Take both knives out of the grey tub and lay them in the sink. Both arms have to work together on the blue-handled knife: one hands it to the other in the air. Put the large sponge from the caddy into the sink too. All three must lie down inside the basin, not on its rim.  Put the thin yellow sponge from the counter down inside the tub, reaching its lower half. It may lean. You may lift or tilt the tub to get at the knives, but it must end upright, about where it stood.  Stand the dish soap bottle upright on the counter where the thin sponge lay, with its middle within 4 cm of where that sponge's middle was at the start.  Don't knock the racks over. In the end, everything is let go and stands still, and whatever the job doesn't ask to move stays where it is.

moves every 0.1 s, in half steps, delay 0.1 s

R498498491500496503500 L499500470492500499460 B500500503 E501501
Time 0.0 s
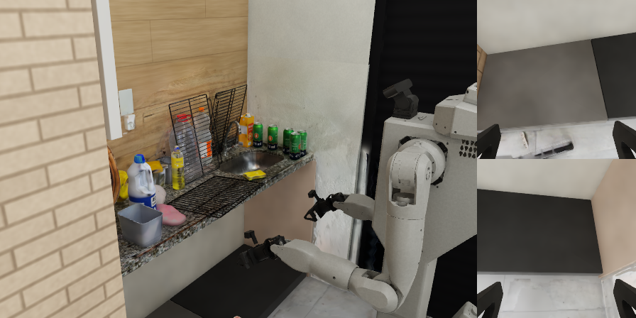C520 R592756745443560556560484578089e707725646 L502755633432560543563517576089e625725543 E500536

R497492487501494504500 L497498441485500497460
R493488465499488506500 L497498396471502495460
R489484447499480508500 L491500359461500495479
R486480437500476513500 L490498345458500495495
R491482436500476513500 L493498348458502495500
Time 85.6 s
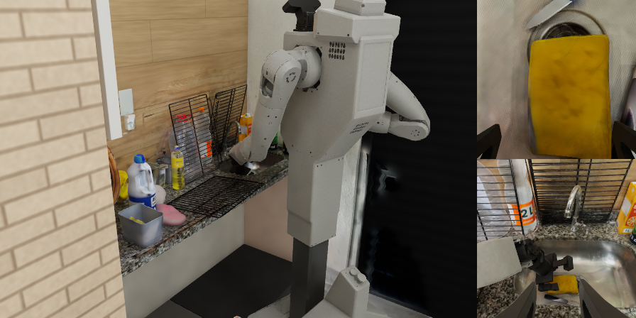C520 R556636772422531555558500582034e699629703 L506734806516589543581513443088e523645685 E500536

L505400462e467532417
L503396465e460524429
L493400458503500500500
L481402454506496499500
L478416432506494495500
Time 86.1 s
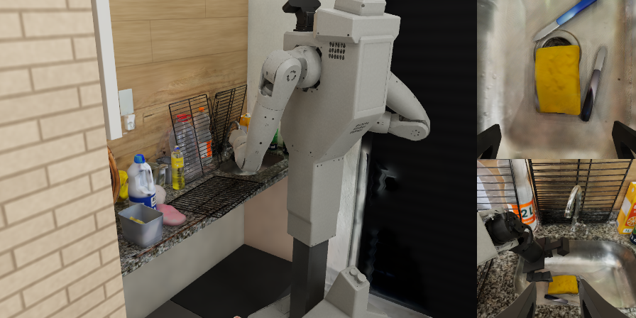C520 R556636772422531555558500582034e699629703 L508706798516588544581514443088e516651667 E500536

L471430415506492492500
L459442396508488489500
L455444388509486487500e512522388
L458446384509488487500e525518387
L464448385512488487500
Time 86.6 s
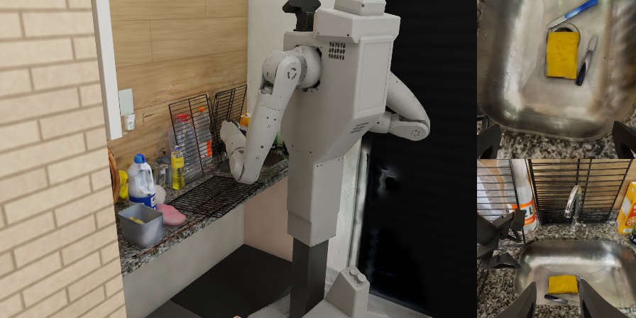C520 R556636772422531555558500582034e699629703 L494684774518582554588511454088e513655642 E500536

L466450389512486487500
L460458387512484487500
L449464389515478489500
L448472391517476490500e574502415
L445482391519472491500e592502428
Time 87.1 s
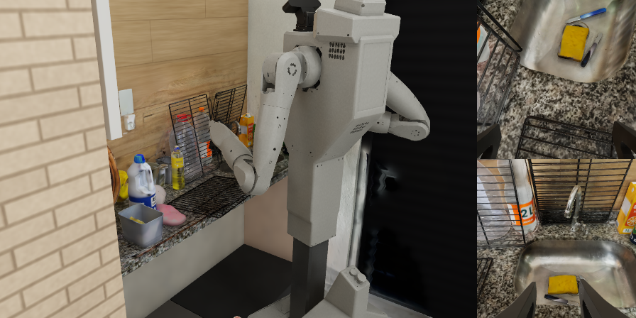C520 R556636772422531555558500582034e699629703 L479671748514573567595509472088e523655620 E500536

L443486395521468488500
L437496396523464489500
L431502398523462492500
L430506405523462492500
L427504413523462492500
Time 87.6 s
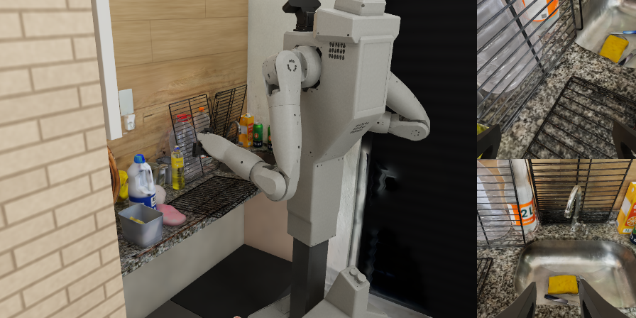C520 R556636772422531555558500582034e699629703 L458667722492557582600505506088e543655611 E500536

L422508431522462496500
L416512449524462500500
L423516469522466501500e518506523
L432514485519470501500e500506517
L454510492510484503500
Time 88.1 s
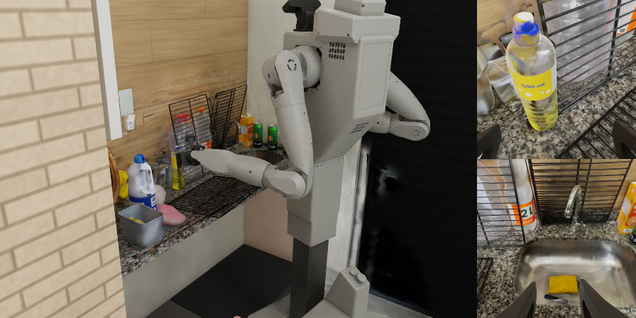C520 R556636772422531555558500582034e699629703 L439668709467542584593502536088e554655615 E500536

L464506491508488503500
L486504499504494501500
L499504502e497502490
L503502502e495500486
L503504500
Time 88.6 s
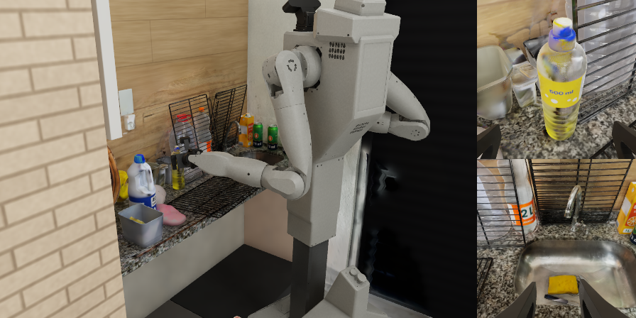C520 R556636772422531555558500582034e699629703 L433668709460537583590502543088e553655617 E500536

L501506496
L502506497
L501504498
hold
hold
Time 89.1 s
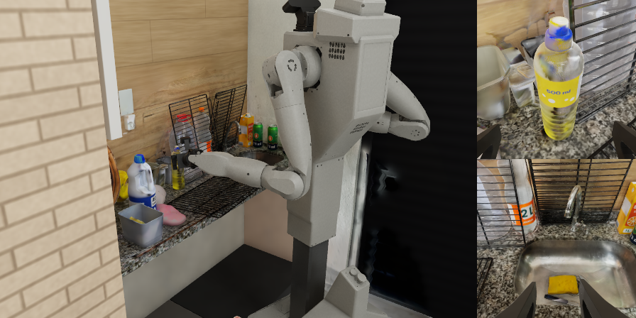C520 R556636772422531555558500582034e699629703 L433669709460538584590502543088e552655616 E500536

hold
L495510514
L490520527503502500500
L479528546
L473528562e452510519
L472518559e451510514
L474512543
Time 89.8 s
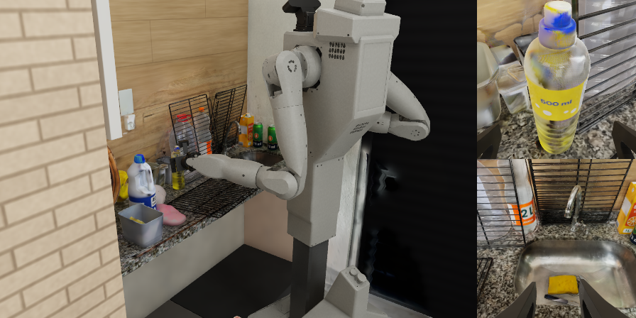C520 R556636772422531555558500582034e699629703 L430675718461538584591500542088e547657620 E500536

L471508533
L476510540
L481508540
L483506537
L485502524e476504505
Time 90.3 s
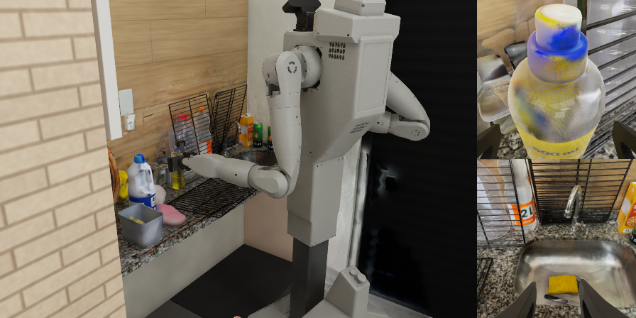C520 R556636772422531555558500582034e699629703 L425678727461537584591500542088e540658625 E500536

L489500515e480502498
L494500505500500500460
L494502501500500500460
L496500502502500501460
L498500503502500501460
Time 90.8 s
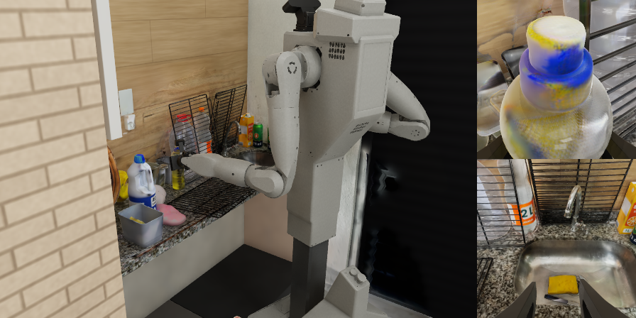C520 R556636772422531555558500582034e699629703 L424678729461537584591501542059e537658625 E500536

L498502503500500500460
L498502503500500500460
hold
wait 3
L502488494
L505476486
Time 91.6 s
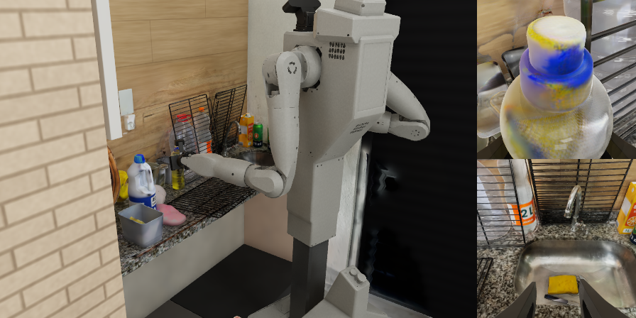C520 R556636772422531555558500582034e699629703 L424678729461537584591500542058e538657624 E500536

L516454475
L523436465
L555440444
L584454428
L611474442500506500490e588476413
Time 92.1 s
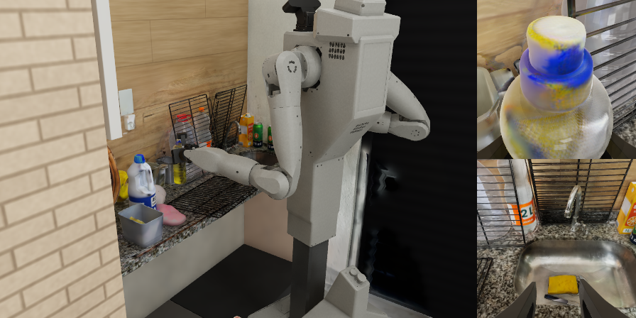C520 R556636772422531555558500582034e699629703 L432665719460537584590502543058e545656617 E500536

L621488462500508497490e582472416
L625490511500514500490
L619488547502518501490
L619490574503520502490
L615490576503520502490e511494481
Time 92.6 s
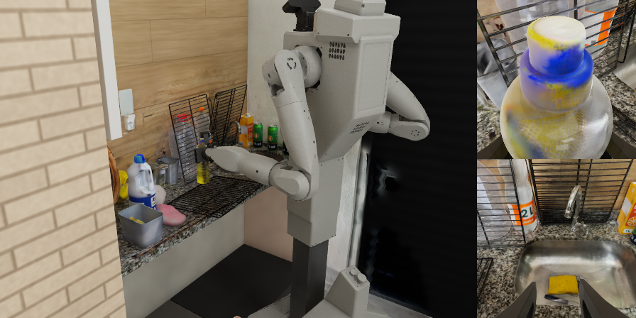C520 R556636772422531555557500582034e699629703 L459665720469539587594500533058e559651605 E500536

L612492574503518502490e501496481
L612492571502520501490
L606492569500520503490
L606492575502520504490
L610490580503520502490
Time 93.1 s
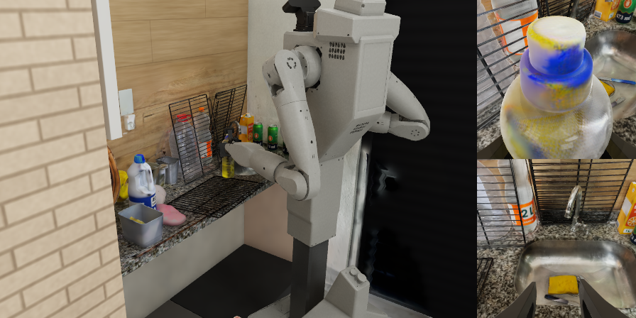C520 R556636772422531555557500582034e699629703 L489666740485539591599500516058e562650603 E500536

L608490579503518502490e487512518
L598500573503514502490e488512521
L589510567503512502490
L564524551502506501490
Re501502498 L530510530e485508507
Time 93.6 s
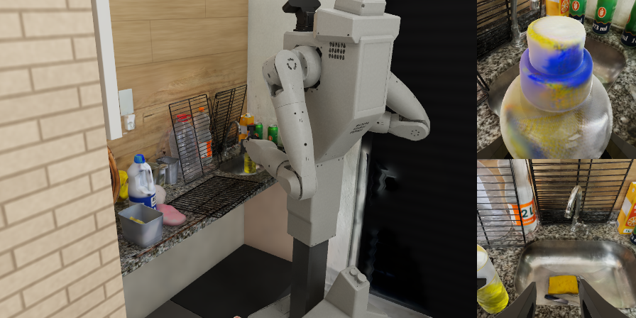C520 R556636771422531555557500582034e699629703 L517669759498539592600501502058e561652608 E500536

L528512526e483508503
Re501502498 L515506516e474508496
L511506513
Re501502498 L509494509e476506495
L507496510
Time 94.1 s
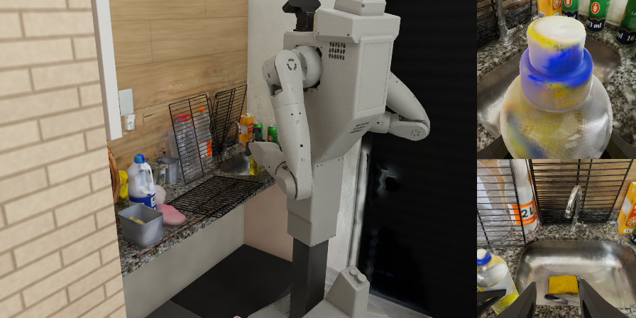C520 R556636771422531555557500582034e699629703 L522672762497539592600500503058e559653609 E500536

L509494509
L502496504
L499492504
L499490504
L499490504
L499490504
L500490503
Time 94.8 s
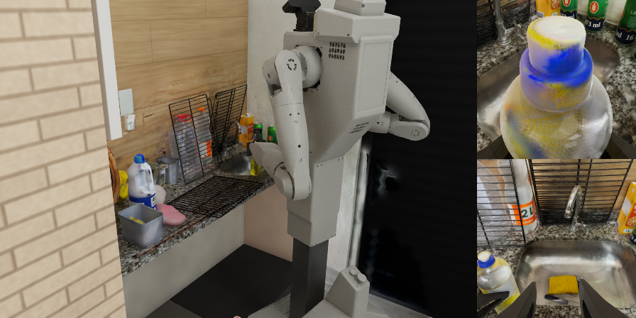C520 R556636772422531555557500582034e699629703 L522673763498539592600501502058e557653609 E500536

L499494502
hold
hold
hold
L500508500
L500516500
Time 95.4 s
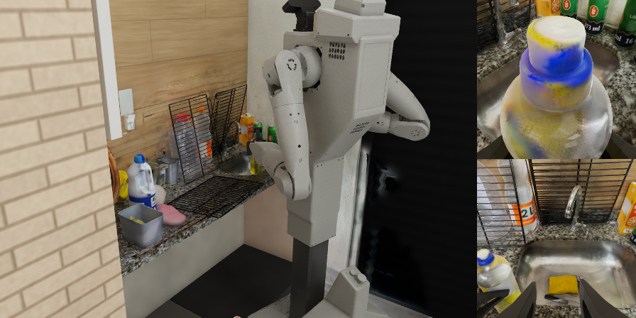C520 R556636772422531555558500582034e699629703 L522672763498538593600501502058e557653609 E500536

L500528500
L501536498499498502490
L501532498
L501528498
L504524498
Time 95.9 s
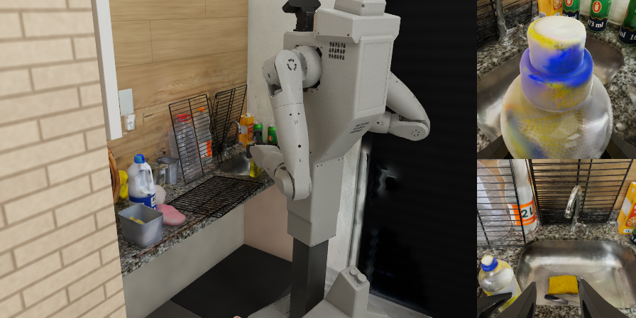C520 R556636772422531555558500582034e699629703 L522677763497537593600502503058e557653609 E500536

L502520497
L501512498
L502512497
L502512497
L502512497
L501512496
L501508498
L501506498
L501508498
L501506498
L500506500
L498506499
L501506498
L501506498
L500504500
L500504500
L500504500
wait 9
L500504500500500500530
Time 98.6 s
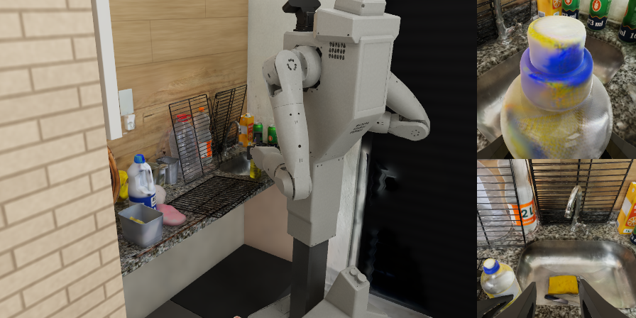C520 R556636772422531555558500582034e699629703 L522678763497536593600502503058e558653609 E500536

L500504500500500500530
L500502500500500500526
L500494500500500500507
L500496500
hold
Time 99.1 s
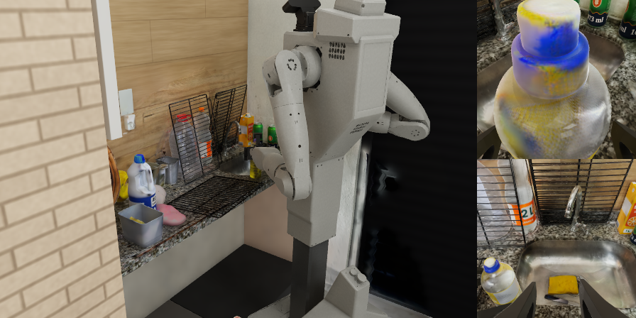C520 R556636772422531555558500582034e699629703 L522679763497538593600502503086e558653609 E500536

hold
L499498487
L500496476
L502498452
L503502435
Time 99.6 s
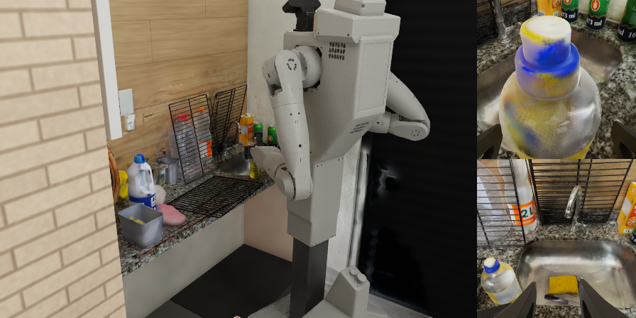C520 R556636772422531555558500582034e699629703 L523677760497537593600502503086e558651605 E500536

L503502428
L507500429
L507500446
L504502464
L503502482
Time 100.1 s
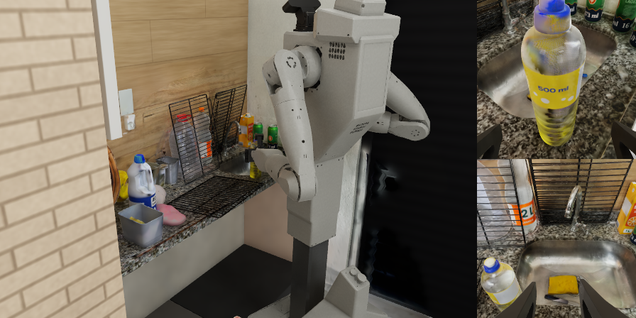C520 R556636772422531555558500582034e699629703 L523676746497538593600502503086e560647593 E500536

L499500494
hold
hold
hold
hold
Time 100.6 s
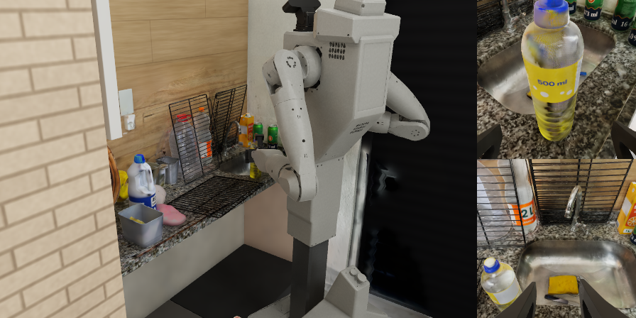C520 R556636772422531555558500582034e699629703 L523676745497538593600502503086e560646592 E500536

hold
hold
hold
hold
hold
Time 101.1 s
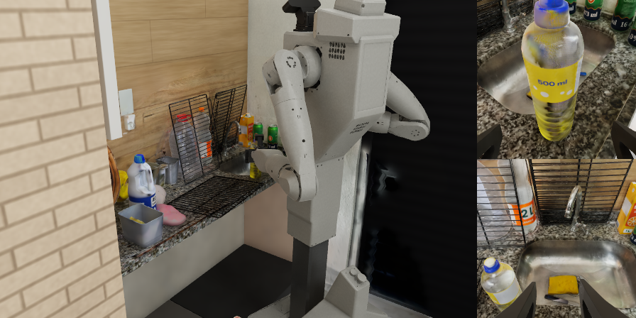C520 R556636772422531555558500582034e699629703 L523676745497538593600502503086e560646592 E500536

hold
hold
hold
hold
hold
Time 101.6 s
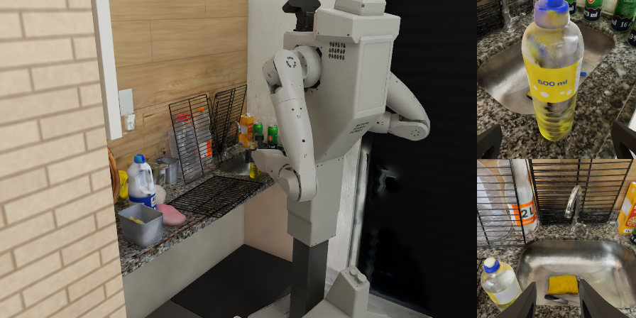C520 R556636772422531555558500582034e699629703 L523676745497538593600502503086e560646592 E500536

done
